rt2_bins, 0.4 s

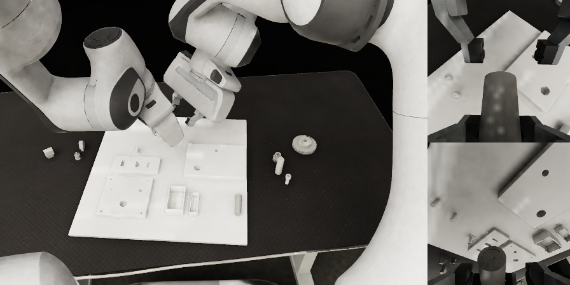R 540 25 128, -35 51 -78, -82 -57 0, 48. L 511 82 113, 16 -24 -96, -82 -57 0, 32. Camera -122 3 726, 69 -5 -73, -7 -100 0

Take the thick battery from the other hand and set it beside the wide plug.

0 111 114 120 125 124 150 95 123 166 119 122 124 125 255
